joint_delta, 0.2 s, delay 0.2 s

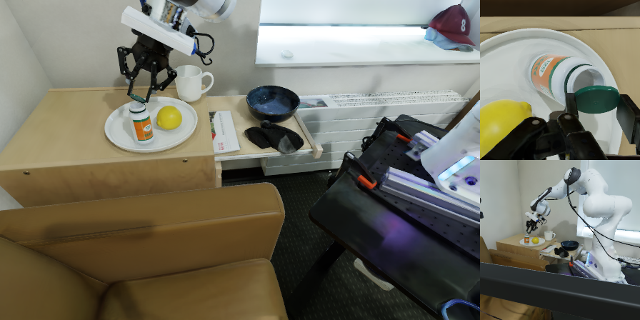R joints 4 51 31 -90 6 151 53, 640 438 176, 5 51 -86, 61 67 43, 38. Camera 103 629 498, 47 -50 -72, -69 -72 5

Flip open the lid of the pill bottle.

R345650653576620377344462
